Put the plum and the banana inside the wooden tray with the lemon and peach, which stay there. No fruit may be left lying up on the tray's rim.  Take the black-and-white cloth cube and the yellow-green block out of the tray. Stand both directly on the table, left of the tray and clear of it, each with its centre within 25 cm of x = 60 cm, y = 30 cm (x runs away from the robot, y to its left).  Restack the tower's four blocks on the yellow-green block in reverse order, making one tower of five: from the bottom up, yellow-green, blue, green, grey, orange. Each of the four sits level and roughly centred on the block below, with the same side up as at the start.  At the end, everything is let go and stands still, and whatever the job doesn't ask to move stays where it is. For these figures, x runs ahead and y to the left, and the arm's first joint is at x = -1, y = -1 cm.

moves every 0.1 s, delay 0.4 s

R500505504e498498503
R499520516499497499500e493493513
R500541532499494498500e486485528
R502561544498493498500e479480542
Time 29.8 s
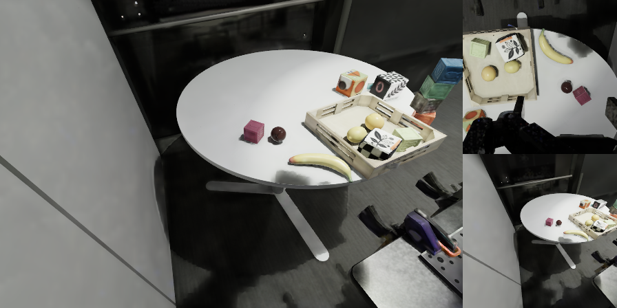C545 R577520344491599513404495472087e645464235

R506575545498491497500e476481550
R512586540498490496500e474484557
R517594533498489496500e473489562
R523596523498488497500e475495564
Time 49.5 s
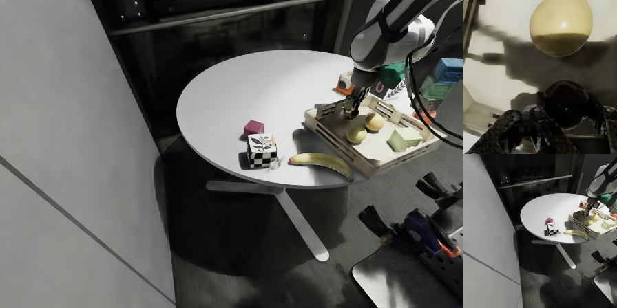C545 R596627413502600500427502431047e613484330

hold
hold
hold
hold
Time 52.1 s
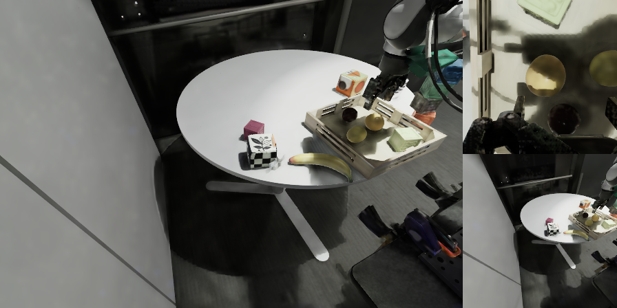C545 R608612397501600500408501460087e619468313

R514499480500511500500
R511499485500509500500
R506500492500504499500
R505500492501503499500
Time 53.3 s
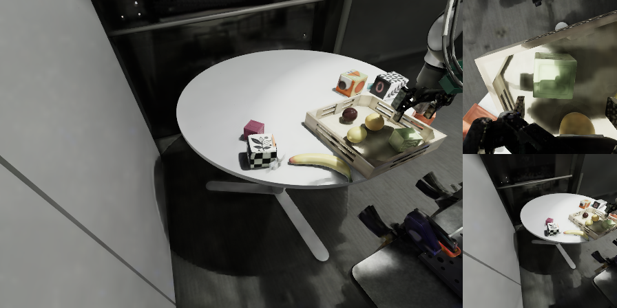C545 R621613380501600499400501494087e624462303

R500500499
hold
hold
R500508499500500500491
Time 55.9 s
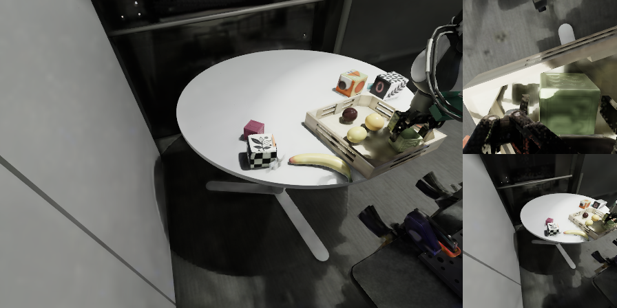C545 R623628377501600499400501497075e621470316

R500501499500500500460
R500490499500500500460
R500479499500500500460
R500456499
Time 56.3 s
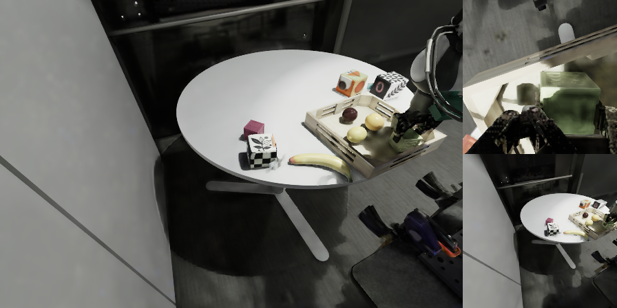C545 R623628377501600499400501497051e621469316

R500443498
R498454499
R496472500
R497493502
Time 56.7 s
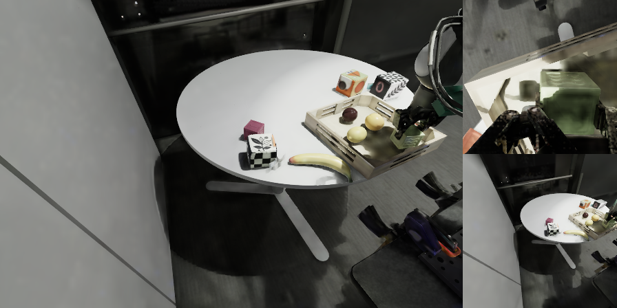C545 R623623378501600500400501497051e622467311

R499497501
R501498500
hold
hold
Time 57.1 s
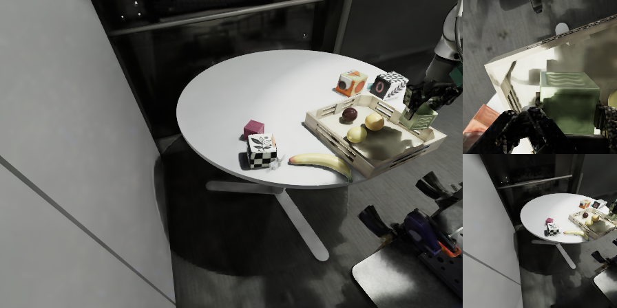C545 R621607378501600499400501497051e626460297

hold
R493499505500498500490e497501502
R471500519500494499490e488506512
R439503534501489498490e474513525
R407508541500486498490e462521535
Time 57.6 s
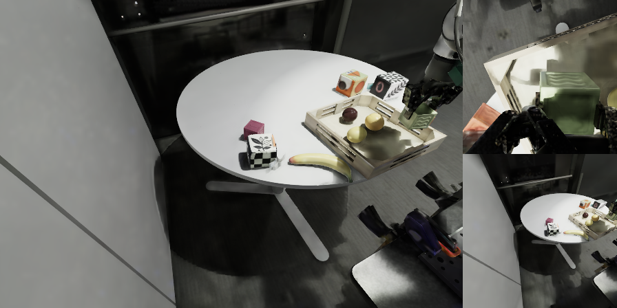C545 R622607378501600499400501497051e625460298

R388512533500486499490e456527535
R382514520499486500490e456530530
R388515505499487501490e460529523
R408514496498490501490e468526516
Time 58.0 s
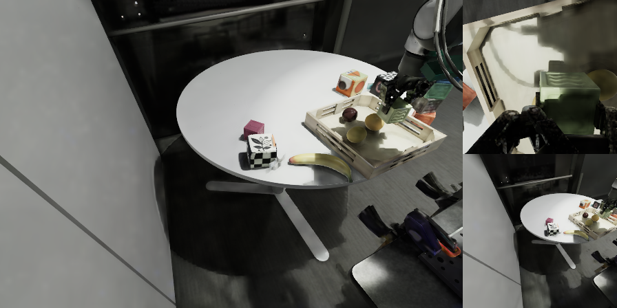C545 R598607389503600501402503481051e617465304

R446508496499494501490e481517509
R483503500e494506504
R502500502
R502500500
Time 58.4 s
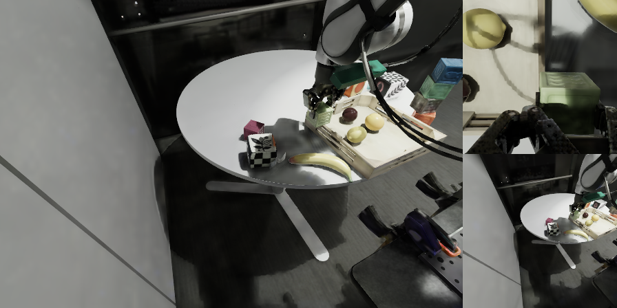C545 R555612393502600501407502464051e602474314

hold
hold
hold
hold
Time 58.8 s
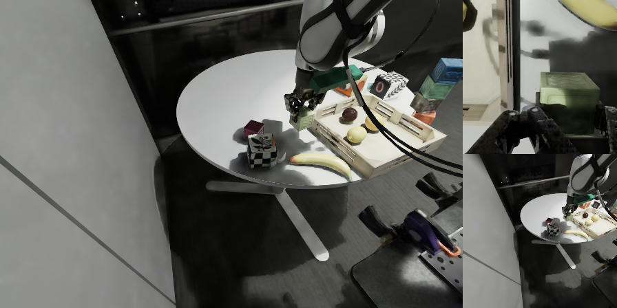C545 R546614393502600500408501461051e598477316

hold
R500513500
R500523500
R500526501
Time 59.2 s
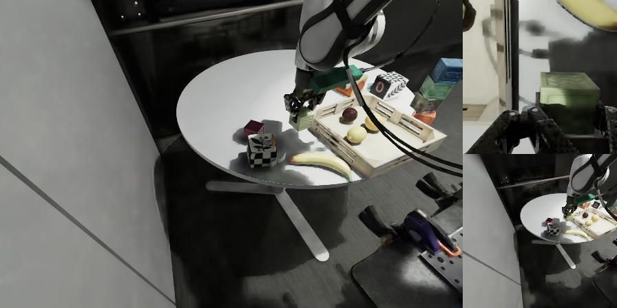C545 R546614393501600500408501460051e598478316

R498518502
R498511501
R498512501
R499512501
R499509501
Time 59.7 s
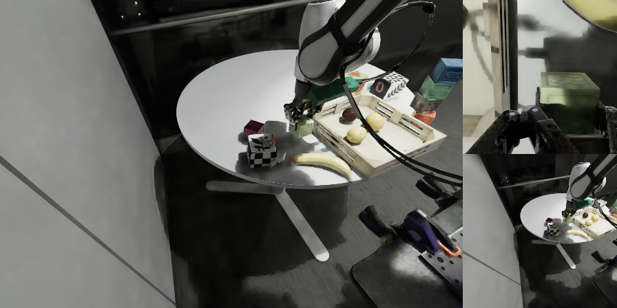C545 R547622393501600500408501460051e596481319

R498505501
R498506501
R499508501
R499509501
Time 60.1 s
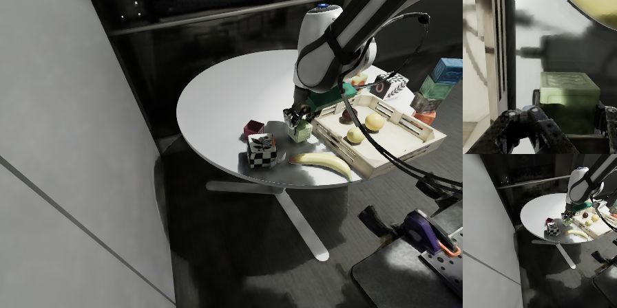C545 R547626393502600500408501460051e595484320

R498506501
R498503501
hold
hold
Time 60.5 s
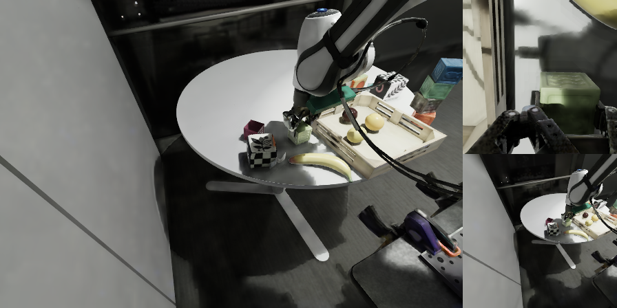C545 R547628393502600500408501460051e594485321

hold
R499500500499500500525
R500500500500500500525
R500500500500500500525
R500500500500500500519
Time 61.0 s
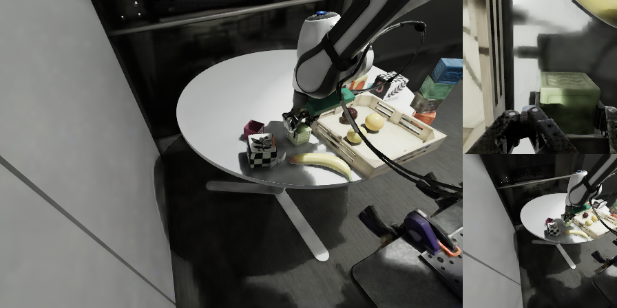C545 R546629393501600500408501460051e594486322

R500500500500500500510
hold
hold
hold
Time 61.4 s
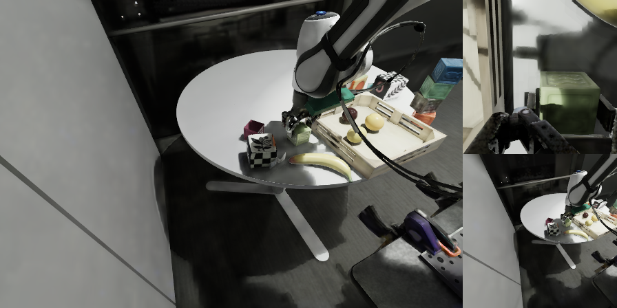C545 R546629393501600500408501460074e594486322

R500481500
R500462500
R505457489499494500511
R510468480499488499511
R512491475500485500496
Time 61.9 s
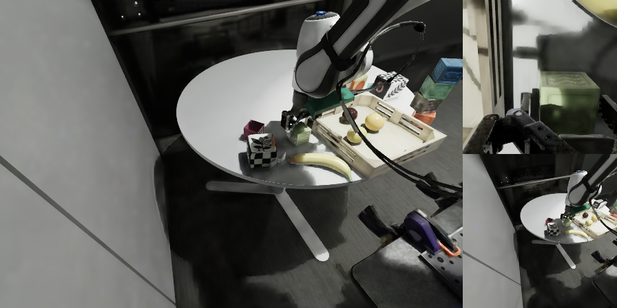C545 R546629393501600500408501460076e595485321

R511499476501484500489
R512504476501484500490
R511503476501484500500
R510502476500484501500
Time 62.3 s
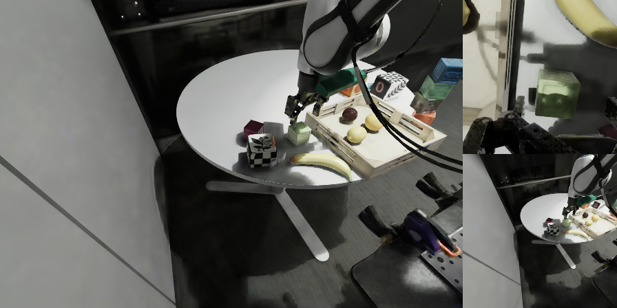C545 R548614387502600499415501447086e600475314

R511502476500484501500
R511502479500486500500
R509501482500488500500
R506501486500490500500
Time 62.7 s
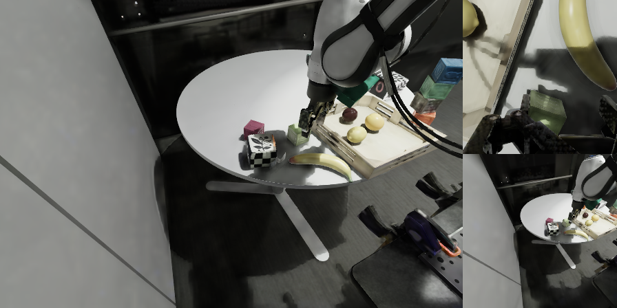C545 R552616378501600500429501429076e603472310

R504500493501495500500
R504500494501496500511
R503500492500495500511
R504500491500495500508
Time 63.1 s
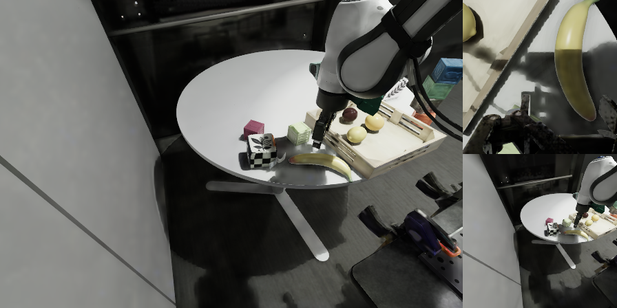C545 R556617369501600500445501416076e605469308

R504500493500496500500
R504500494500496500500
R503500493500496500500
R503500494501496500500
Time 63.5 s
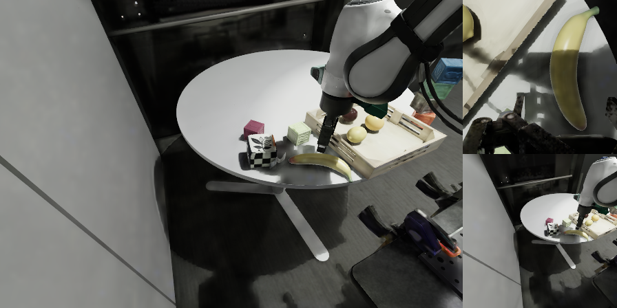C545 R557617366501600500452501412087e606468306

R502500497
R502499499
hold
hold
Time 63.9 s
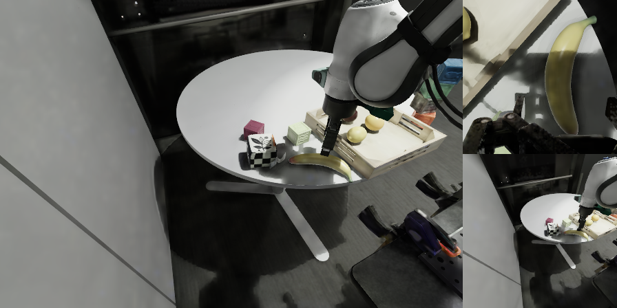C545 R558618363501600500457501410087e607467306

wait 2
R502507501500498500500
R502516501500495500500
R501522502500497501500
R499520502
R499514502
